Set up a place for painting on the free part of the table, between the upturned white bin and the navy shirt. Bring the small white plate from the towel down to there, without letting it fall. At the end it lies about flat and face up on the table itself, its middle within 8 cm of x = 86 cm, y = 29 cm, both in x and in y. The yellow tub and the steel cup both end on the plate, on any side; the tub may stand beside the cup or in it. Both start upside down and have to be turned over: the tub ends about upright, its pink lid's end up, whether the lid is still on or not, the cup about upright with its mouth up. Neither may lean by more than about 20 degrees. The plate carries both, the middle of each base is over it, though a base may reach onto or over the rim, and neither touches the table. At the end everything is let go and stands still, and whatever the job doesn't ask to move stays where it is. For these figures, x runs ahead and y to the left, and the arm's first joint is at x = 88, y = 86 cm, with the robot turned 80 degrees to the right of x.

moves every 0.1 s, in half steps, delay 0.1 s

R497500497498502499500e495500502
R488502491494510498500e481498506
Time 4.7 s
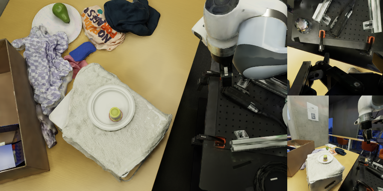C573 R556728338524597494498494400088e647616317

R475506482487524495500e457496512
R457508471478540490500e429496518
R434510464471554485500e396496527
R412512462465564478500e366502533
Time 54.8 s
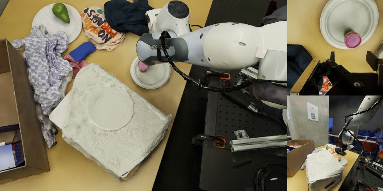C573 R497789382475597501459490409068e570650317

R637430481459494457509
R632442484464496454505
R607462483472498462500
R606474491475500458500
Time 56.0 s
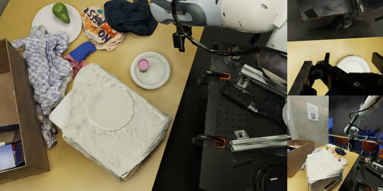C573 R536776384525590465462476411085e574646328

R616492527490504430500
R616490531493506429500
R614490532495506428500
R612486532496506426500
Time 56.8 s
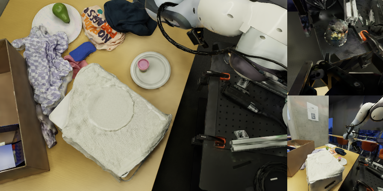C573 R560778389562565457454486413085e565664335

R558478505502508454500
R552478505504506456500
R545476504504506461500
R540476502505506465500
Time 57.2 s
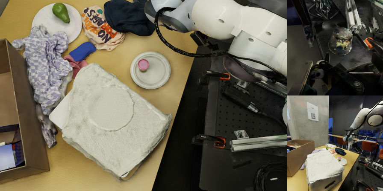C573 R566779389570556455451490413085e563670337

R537476499506506466500
R537474499506506468500
R535474498506506468500
R532472501507506471500
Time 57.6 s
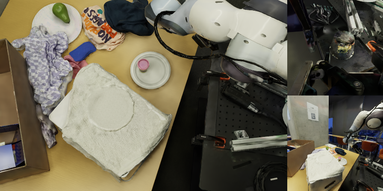C573 R569780389573550454451492413085e562674338

R526472504508506473500
R522470504508506478500
R519468505508504478500
R518466505508504479500
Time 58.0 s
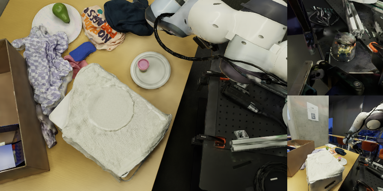C573 R570781388574548453450493414085e561675338

R518466505508504479500
R514472503506506483500
R510482502505504487500
R506490500503504493500
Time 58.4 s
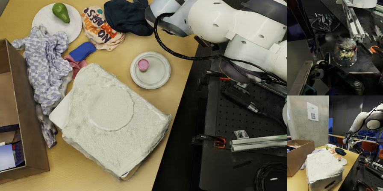C573 R572777389577544454449499414085e561675338

hold
hold
hold
hold
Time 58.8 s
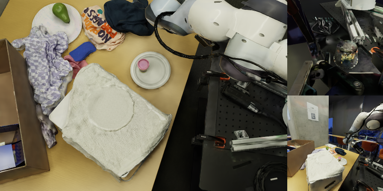C573 R573776389577543453448501415085e561675339

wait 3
R512510492
R525522484
R543534471
R557546464
R562550461
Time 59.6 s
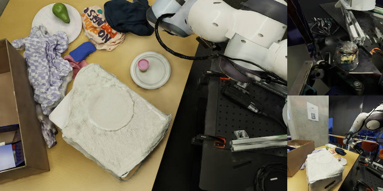C573 R575778387578541452447501415085e561676339

R562550459
R553542462502498507500
R545536466502498507500
R529524475501500509500
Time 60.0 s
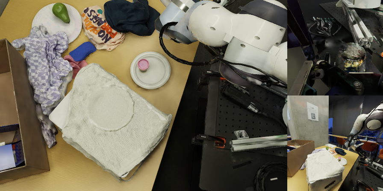C573 R583784383579539453448502415085e561676336

R517516483501500509500
R507510488502500511500
R504508491502500511500
R504506491502500511500
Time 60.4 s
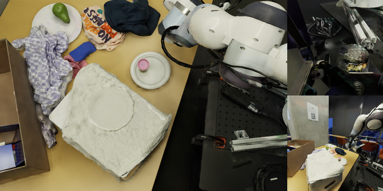C573 R586786381580539454449503414085e560676335

R504506491500502511500
R504500491501502509500
R505496493500502506500
R503496497500500504460
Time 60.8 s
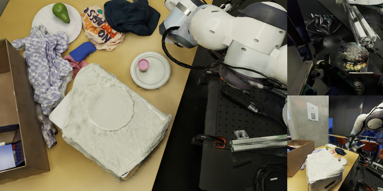C573 R586787380578542454448502414085e560675334

R501498498499500502460
R500500500500500500460
R499502502500500500460
R501502503501500498460
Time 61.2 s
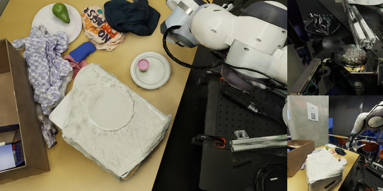C573 R586787380577543453448501415066e561673333

R501502503501500498460
R501502503501500498460
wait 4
R497484503
R494466504503502499490
R486438503508504501490
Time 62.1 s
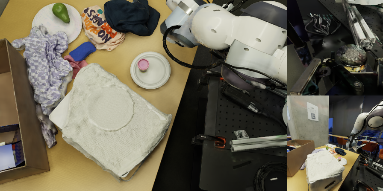C573 R586786380577543453448501415066e561672333

R477412498510506502490
R458398480516512504490
R446394462521518506490
R433406445528520506490
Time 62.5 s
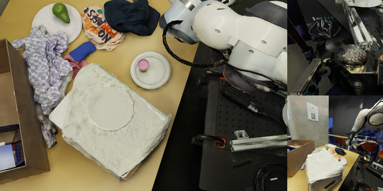C573 R582777382575549455446507416066e563666329

R427420432529524507490
R431436429528522506490
R431448427529522507490
R430454431531522508490
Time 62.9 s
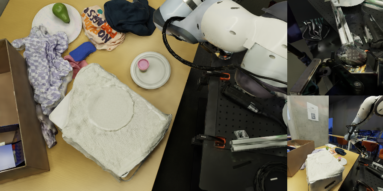C573 R572768376570557457439516422066e566657322

R437462440529522509490
R432470442531520509490
R427476445533520510490
R432480449531520509490
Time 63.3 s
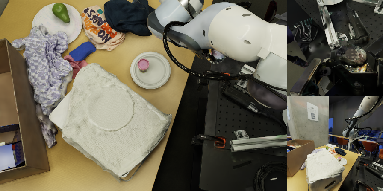C573 R561764368564566461432525431066e570650314

R428484447533520510490
R424486446533520510490
R425488448532518512490
R424490448534518513490
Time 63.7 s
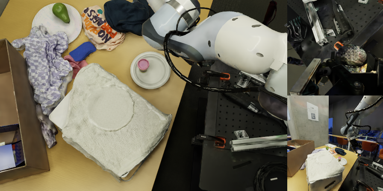C573 R550763362558575467426532441066e573647307

R422490447534518513490
R429490450530518511490
R427488449532518512490
R423490449532518512490
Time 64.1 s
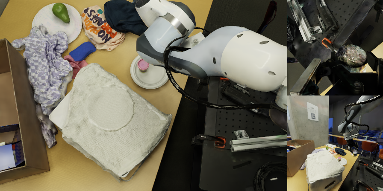C573 R537762355551584479419537454066e577645299

R430490454529516513490
R426490453531514514490
R421488453533514515490
R425488456531514514490
